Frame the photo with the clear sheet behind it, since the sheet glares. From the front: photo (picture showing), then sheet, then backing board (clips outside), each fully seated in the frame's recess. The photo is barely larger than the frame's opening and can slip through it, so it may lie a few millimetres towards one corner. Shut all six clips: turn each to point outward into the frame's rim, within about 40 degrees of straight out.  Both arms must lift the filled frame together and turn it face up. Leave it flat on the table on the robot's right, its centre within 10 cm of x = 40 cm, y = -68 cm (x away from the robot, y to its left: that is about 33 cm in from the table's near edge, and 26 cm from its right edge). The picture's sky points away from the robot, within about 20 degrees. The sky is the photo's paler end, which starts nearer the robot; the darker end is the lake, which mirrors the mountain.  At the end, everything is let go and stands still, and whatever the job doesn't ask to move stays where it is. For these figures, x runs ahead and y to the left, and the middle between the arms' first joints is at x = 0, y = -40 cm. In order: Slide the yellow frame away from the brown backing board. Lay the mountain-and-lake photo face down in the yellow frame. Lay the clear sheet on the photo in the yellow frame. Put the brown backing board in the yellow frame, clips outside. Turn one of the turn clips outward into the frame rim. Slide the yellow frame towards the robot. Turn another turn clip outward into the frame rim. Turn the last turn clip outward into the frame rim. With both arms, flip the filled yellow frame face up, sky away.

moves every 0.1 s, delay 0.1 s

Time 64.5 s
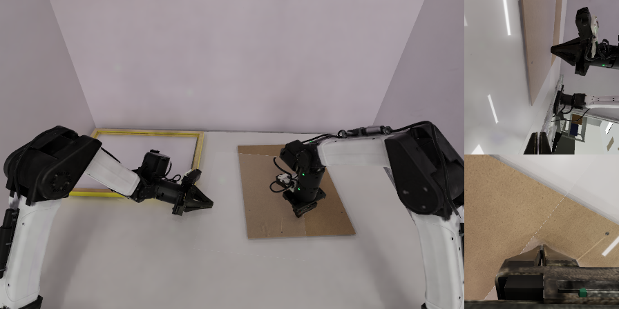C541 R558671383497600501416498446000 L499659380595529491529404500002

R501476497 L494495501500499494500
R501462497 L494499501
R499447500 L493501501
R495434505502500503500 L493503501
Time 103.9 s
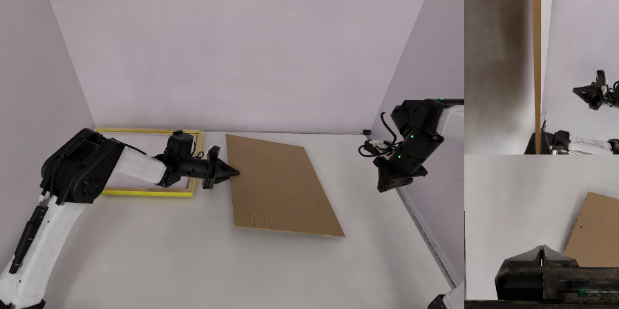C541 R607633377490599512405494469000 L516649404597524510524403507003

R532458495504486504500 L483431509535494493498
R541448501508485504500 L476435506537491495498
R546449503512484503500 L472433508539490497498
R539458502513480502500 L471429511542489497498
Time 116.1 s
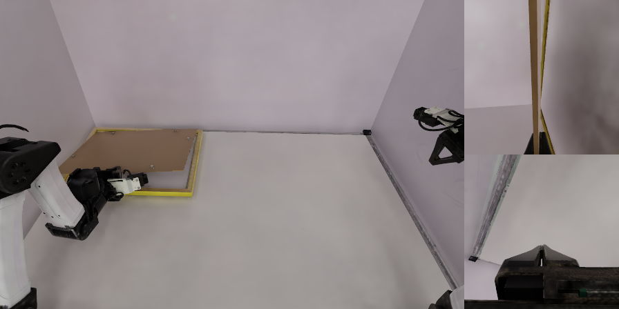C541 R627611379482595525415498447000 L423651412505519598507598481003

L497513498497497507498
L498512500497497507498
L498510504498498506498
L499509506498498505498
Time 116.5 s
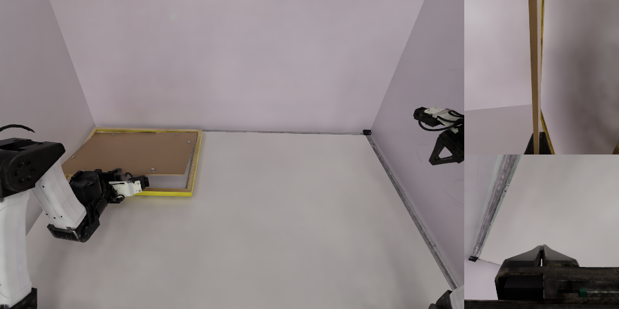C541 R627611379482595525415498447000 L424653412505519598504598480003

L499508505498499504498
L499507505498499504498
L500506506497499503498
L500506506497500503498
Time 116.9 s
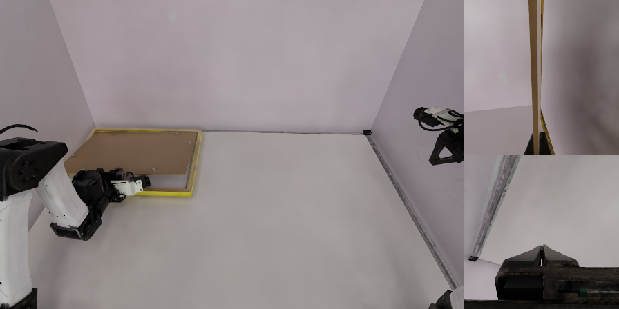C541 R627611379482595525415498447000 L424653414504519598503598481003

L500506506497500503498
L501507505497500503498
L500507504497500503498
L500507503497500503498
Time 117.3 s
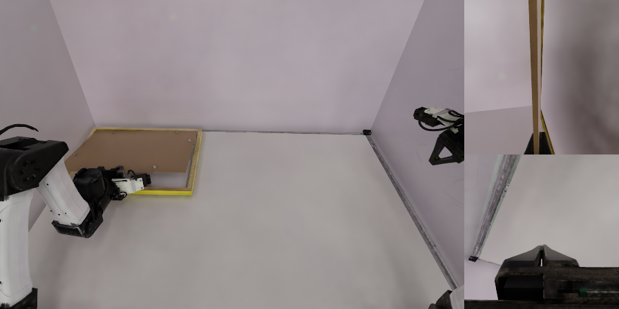C541 R627611379482595525415498447000 L424653416504519598503598481003

L500507501497501503498
L500507501497500503498
L500507501497501503498
L500506500497501503498
L500506500498500503498
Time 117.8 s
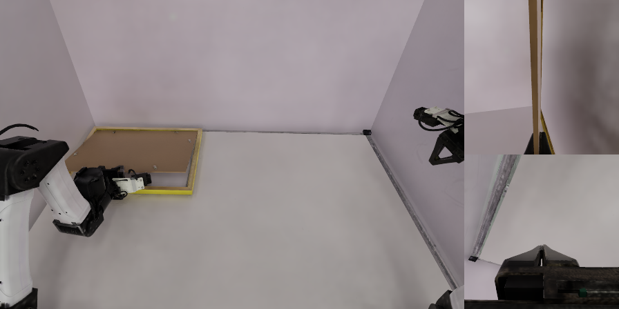C541 R627611379482595525415498447000 L424654416504520598502598480003

L500505499
L500504499
L500504499
L500504499
L500500499498500501514
L500497500498500500512
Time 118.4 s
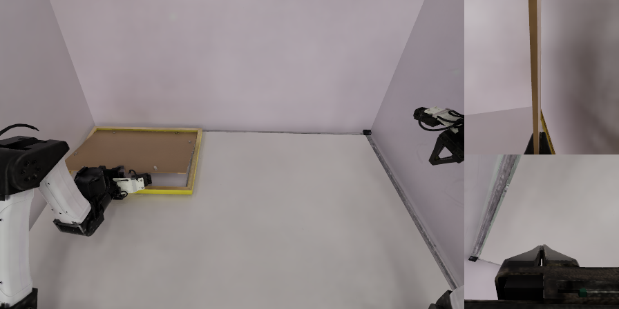C541 R627611379482595525415498447000 L424654416504520598500598480003

L500499501490500501518
L500501501482500500507
L500500502476499500513
L500500501473499500508
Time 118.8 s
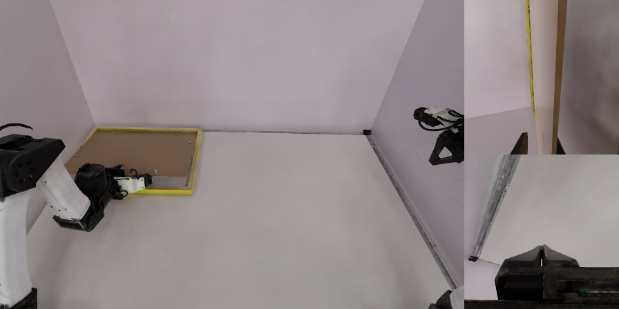C541 R627611379482595525415498447000 L424655417503528596499596472022

L499511498468499499513
L498523492464499499508
L497530488461499499513
L497529485461498499508
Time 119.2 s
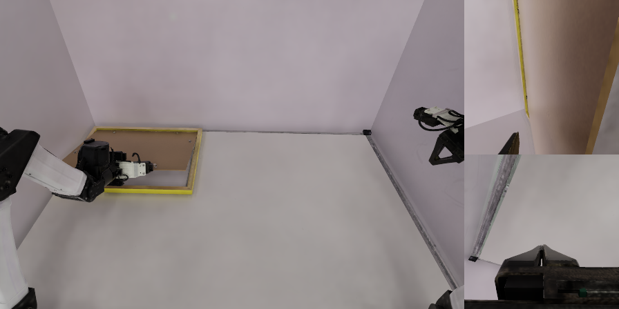C541 R627611379482595525415498447000 L424653422501547588497588453037

L498521479470499498505
L499517472479499497500
L499518464485499497500
L500513463489499497500
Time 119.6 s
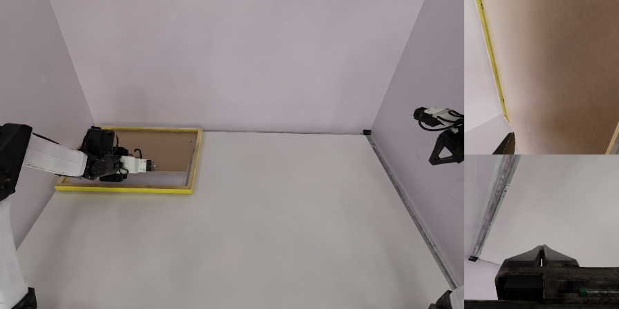C541 R627611379482595525415498447000 L423658422499565576497576435043

L500507463492499497500
L501504464494499497500
L502502466495500497500
L503502467495500497500
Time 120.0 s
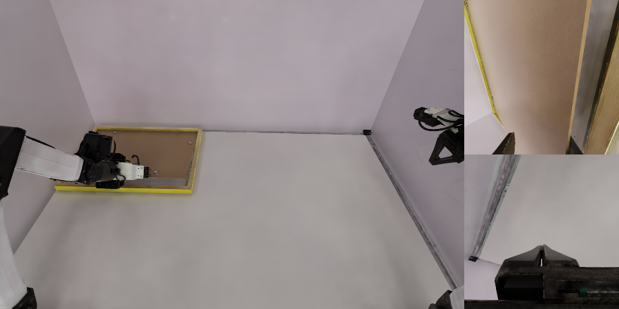C541 R627611379482595525415498447000 L422660415499569573497573431043

L504495470496500496500
L504489472496500496500
L500486475488499499500
L496490475478499501500
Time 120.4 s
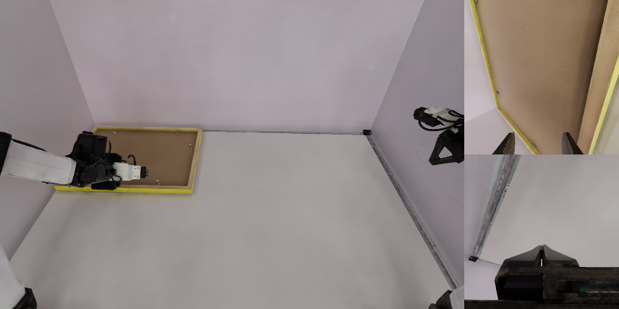C541 R627611379482595525415498447000 L422654412499566575498575434043

L486499477470498503500
L476503479466498503500
L463519474462498503500
L457536468457499502500
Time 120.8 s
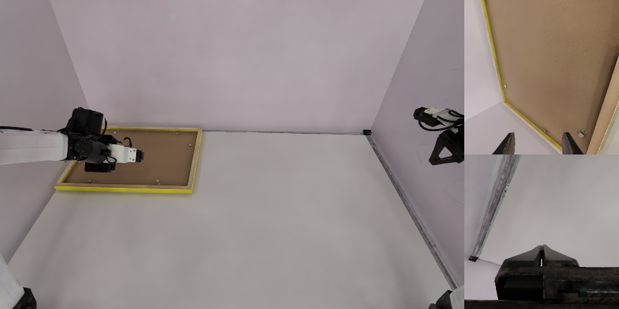C541 R627611379482595525415498447000 L418644415496574567498567426043

L459548464455501500505
L466546462458503498505
L478537463465503497500
L486532463468503495500
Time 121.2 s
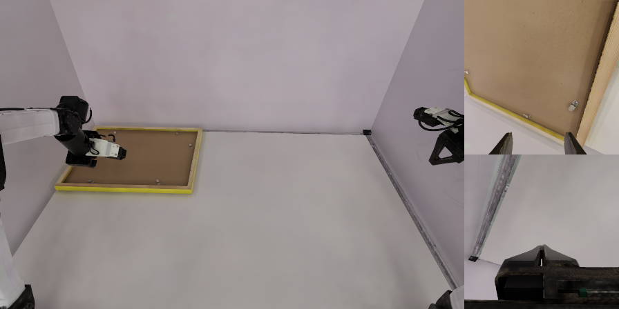C541 R627611379482595525415498447000 L402651416491589545500545411047

L492527465471503494500
L494526468473502494500
L494525467474502494500
L498522466477501494500
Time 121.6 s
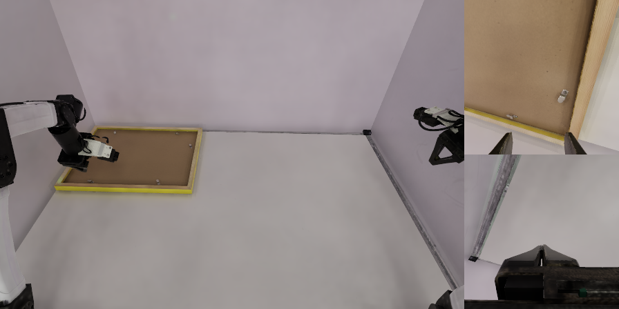C541 R627611379482595525415498447000 L396656415492595530499530405047

L501520467478501493500
L503519468478501493500
L504519470477500492500
L504520469476500492500
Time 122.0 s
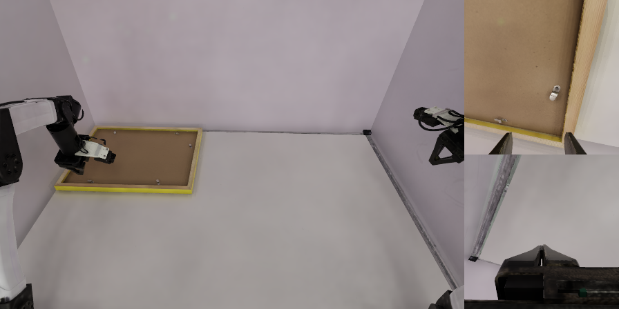C541 R627611379482595525415498447000 L394658414493597521499521402047

L504520467476500492500
L506517465478500493500
L507513465481500493500
L509510466484500494500
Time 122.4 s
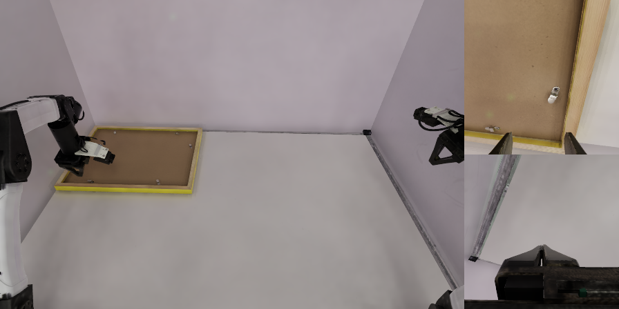C541 R627611379482595525415498447000 L392661414495599513499513401047

L509508469486500494500
L509508471487499494500
L508508471487499494500
L507507473488499495500
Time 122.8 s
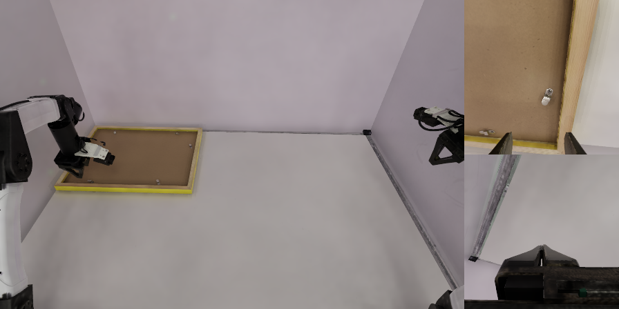C541 R627611379482595525415498447000 L393662412496599510499510400047

L506507476489499496500
L504506481491500497500
L503506485493500498500
L502505490495500499500
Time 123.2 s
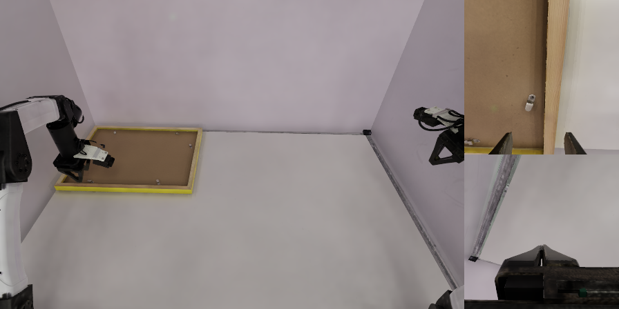C541 R627611379482595525415498447000 L394663407500600503499503400047

L500502495
L500502498
hold
hold
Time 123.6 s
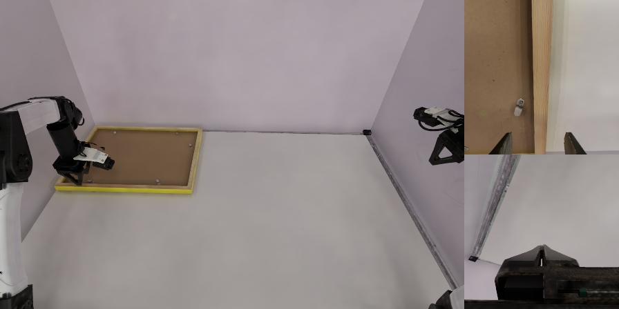C541 R627611379482595525415498447000 L395663405501600499499499400047

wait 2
L498503506
L497506510
L497514510
L497515510
L497509509503500501500
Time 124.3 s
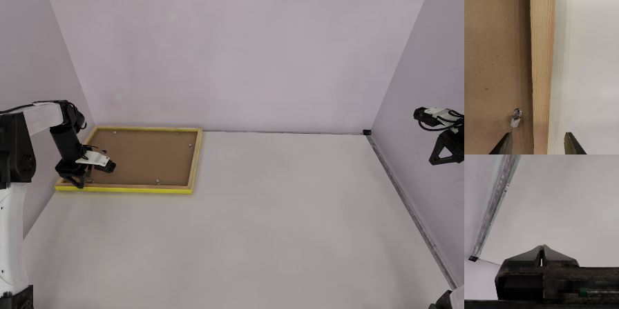C541 R627611379482595525415498447000 L395668405501600496500496400047

L498508509504500501500
L498511506503500501500
L498510504
L499509504
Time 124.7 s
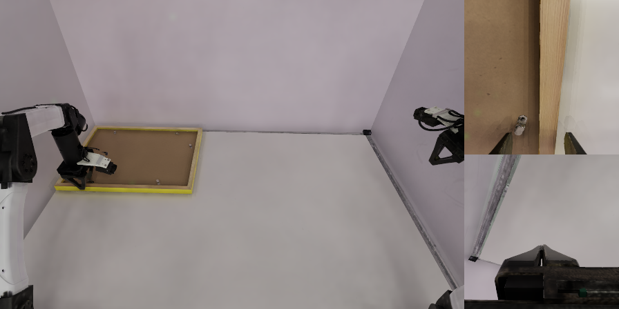C541 R627611379482595525415498447000 L395670406501600498500498400047

L498506505
L498504504
L498504503
L498504500501500501489
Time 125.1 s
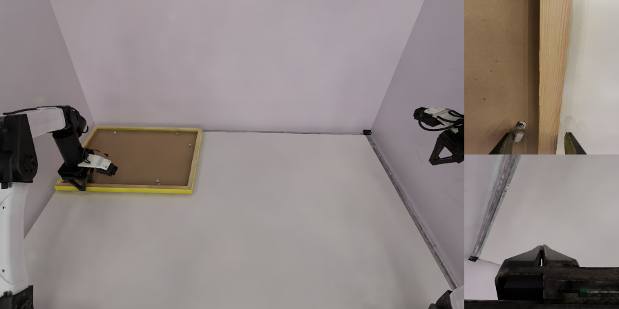C541 R627611379482595525415498447000 L394671407501600498500498400047

L499503498501500501489
L498501496501500501475
L498501491500500501481
L499501492500500501477
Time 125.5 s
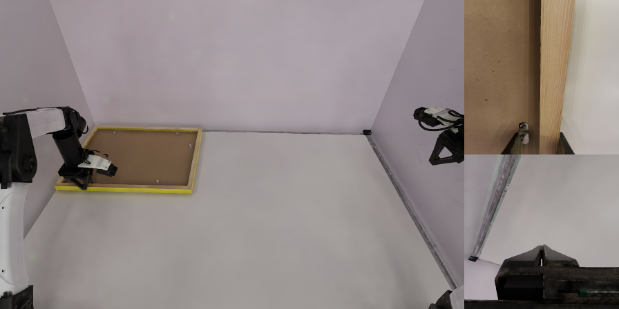C541 R627611379482595525415498447000 L394672406501600499500499400028

L499501494501501501486
L499500497501501501483
L499499498501500501485
L498498499501500501485
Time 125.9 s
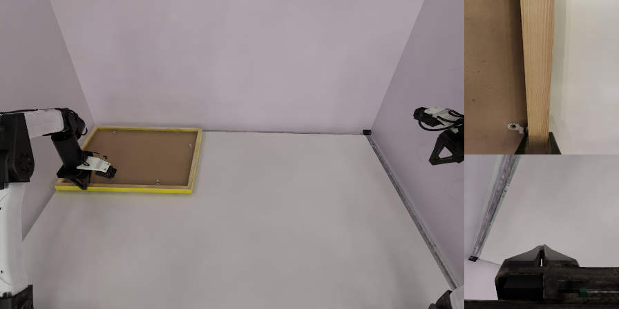C541 R627611379482595525415498447000 L394672405501600499499499400015

L499499498501500500486
L499499499
L499499498
L499499498
L499499498
L499499498
L499499498
L501497487
L503496477
L511496465500497500490
L519496458499495500490
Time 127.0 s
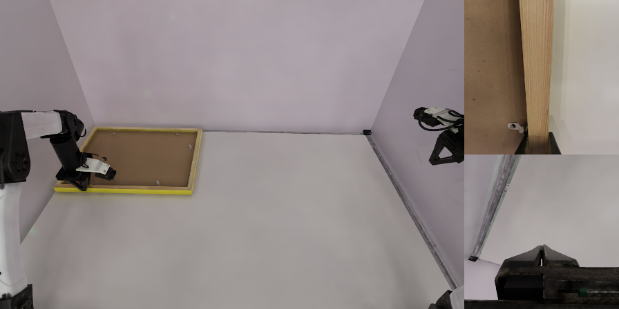C541 R627611379482595525415498447000 L395672402501600501500501400015

L527496459499491501490
L534495460499488501490
L537495464499487501490
L539495465499485501490
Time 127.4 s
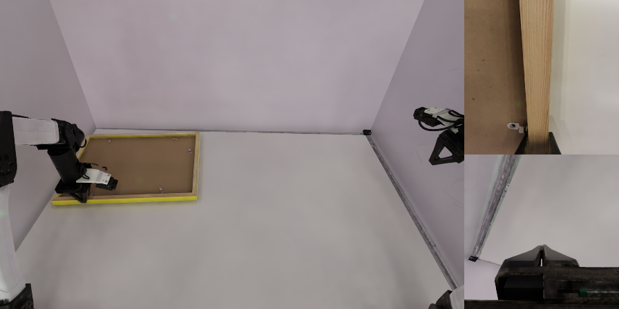C541 R627611379482595525415498447000 L400672390501600501508501400015

L539495465499484501490
L539495465499483501490
L539495465499482500490
L539495465499480500490
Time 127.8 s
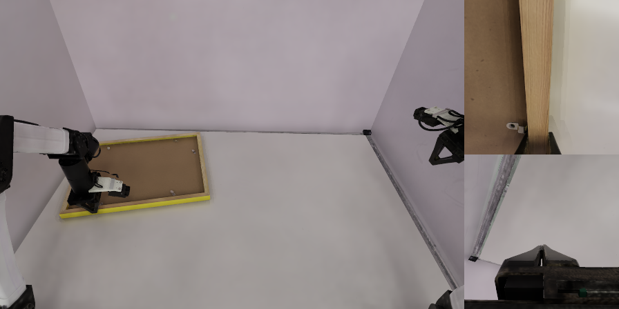C541 R627611379482595525415498447000 L412672381500600501520501402015

L538494466499480500490
L538494465499478500490
L537494465499476500490
L532494468499476500490
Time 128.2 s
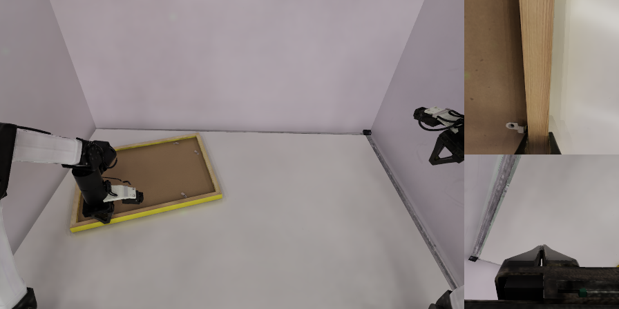C541 R627611379482595525415498447000 L423672373500600501533501406015

L532494468500474500490
L533494467500472500490
L526494472500475500490
L527494473500472500490
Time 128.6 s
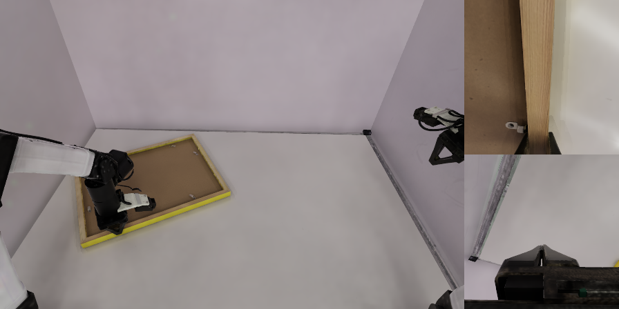C541 R627611379482595525415498447000 L433672364499600501547501412015

L529494474500471500490
L523494478500474500490
L525494477500471500490
L529494477500469500490
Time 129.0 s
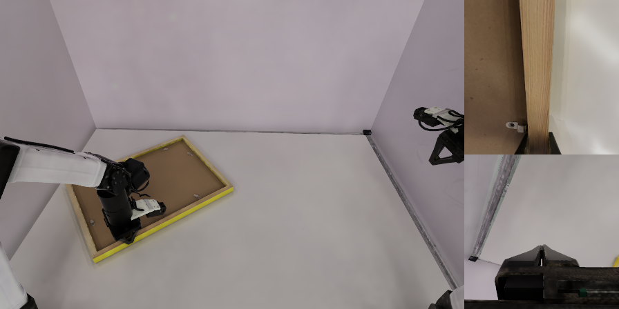C541 R627611379482595525415498447000 L441672358499600500559501419015

L534494476501466500490
L537494476501464500490
L537494480501464500490
L536494484501463500490
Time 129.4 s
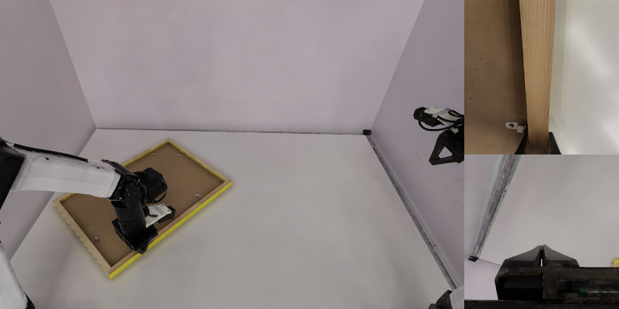C541 R627611379482595525415498447000 L452672350499600500576501435015

L536494490502463500490
L537494494502462501490
L536494497502462501490
L536494498502462500490
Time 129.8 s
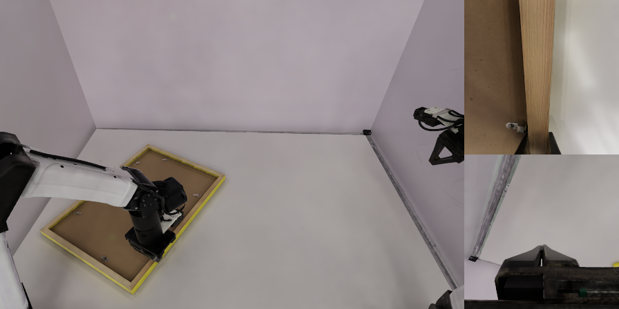C541 R627611379482595525415498447000 L462672345498600499590501456015

L533495499502463500490
L531495500502463501490
L527494494502466501490
L522495488502470501490
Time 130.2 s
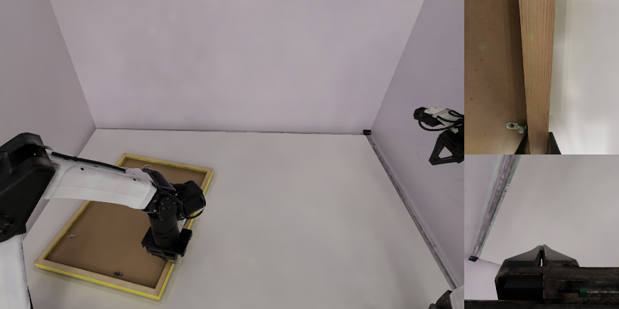C541 R627611379482595525415498447000 L472672344499600498598501481015

L513495487502476501490
L507496492502482501490
L503497498502487501490
L500498501502491501514
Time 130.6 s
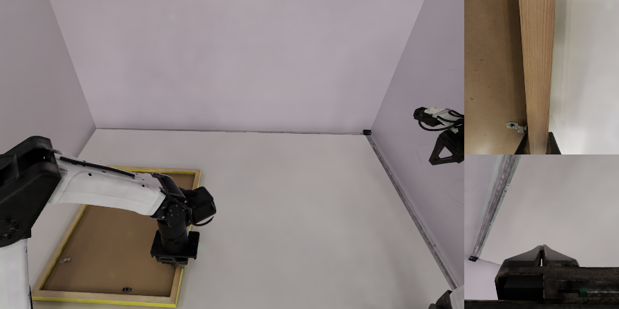C541 R627611379482595525415498447000 L476672340499600498600501497015

L500499502503492501511
L500493502503493501510
L501488502503496501500
L501480502503498501500
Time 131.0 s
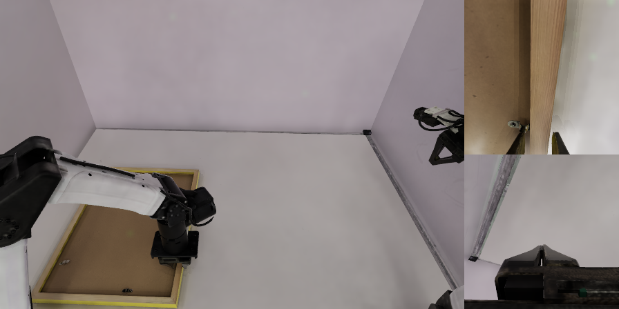C541 R627611379482595525415498447000 L475672340498600498600502503025

L503473504503498500500
L505474505504499499500
L506477505505499498500
L506481506505499498500
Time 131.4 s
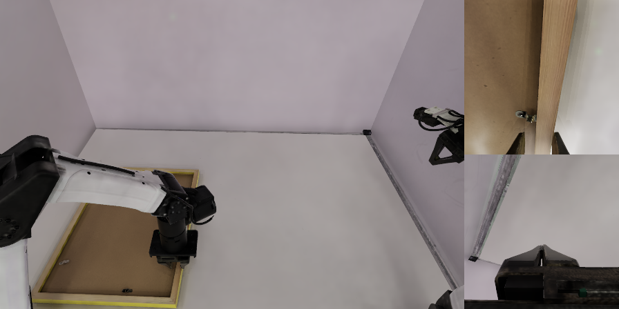C541 R627611379482595525415498447000 L474670339495600496600505504025

L506481506505499497500
L506481506505499497500
L506482506505499497500
L506483506505499497500
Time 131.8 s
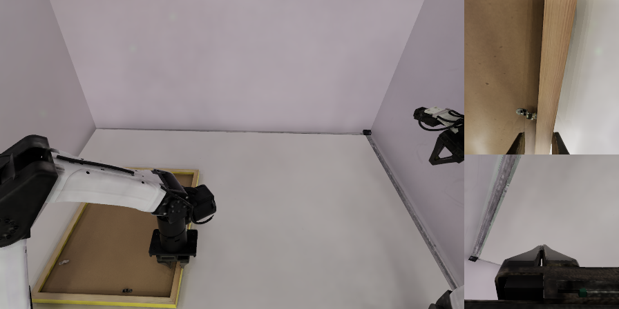C541 R627611379482595525415498447000 L474669339495600496600505504025

L506489506505499498500
L504496504503500499500
L501502502
L501503500
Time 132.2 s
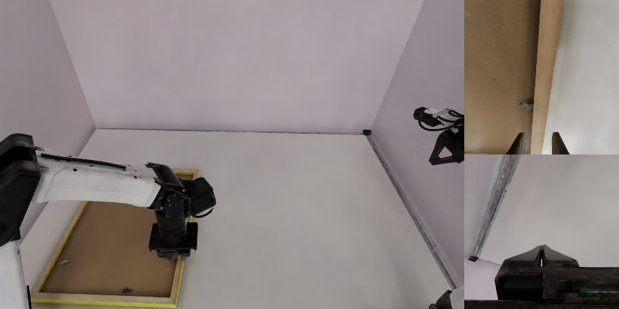C541 R627611379482595525415498447000 L475664341498600500600502506025

L501503500
L501503499
L493501512500508500506
L484499524500515500506
L484498524500516500500
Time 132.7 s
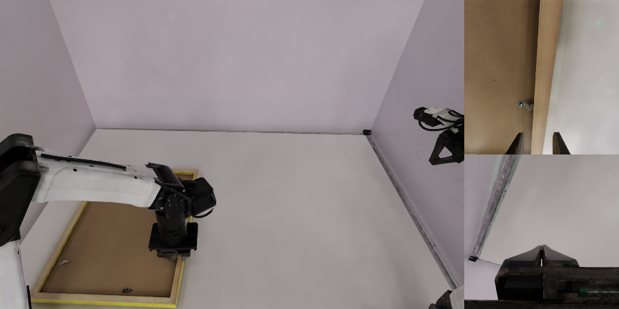C541 R627611379482595525415498447000 L475664342498600500600502503029

L479497532501519499500
L478495535501523499500
L482496529501521499500
L480495533501522499507
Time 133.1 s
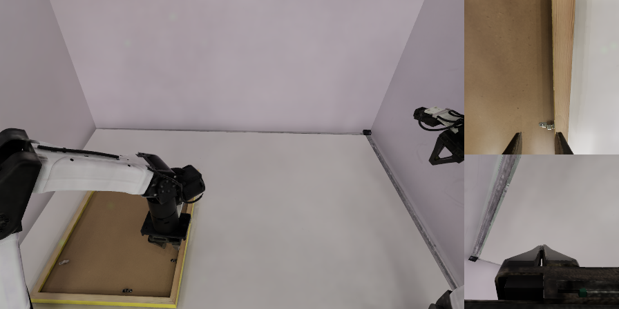C541 R627611379482595525415498447000 L469664351498600501599502489030

L479496533501525499507
L482497527500522499505
L479498530500523500500
L477500531499525501500
